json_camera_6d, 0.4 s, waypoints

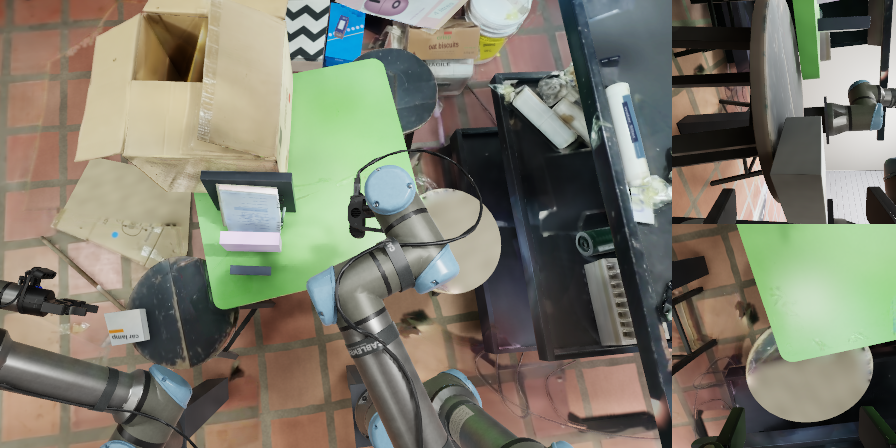R 149 14 917, 21 21 96, 3 -98 20, 75. L -690 246 1186, 96 22 17, 20 -11 -97, 84. Camera 1270, 5 -21 -98
{"right": {"position": [0.149, 0.014, 0.917], "rotation": [-0.977, 0.010, 0.214, 0.035, -0.979, 0.203], "gripper": 0.075}, "left": {"position": [-0.690, 0.246, 1.186], "rotation": [0.192, -0.970, 0.148, 0.199, -0.109, -0.974], "gripper": 0.084}}

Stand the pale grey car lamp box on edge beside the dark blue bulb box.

{"right": {"position": [0.148, 0.014, 0.917], "rotation": [-0.975, 0.009, 0.221, 0.036, -0.979, 0.201], "gripper": 0.075}, "left": {"position": [-0.681, 0.258, 1.194], "rotation": [0.147, -0.968, 0.202, 0.045, -0.198, -0.979], "gripper": 0.085}}
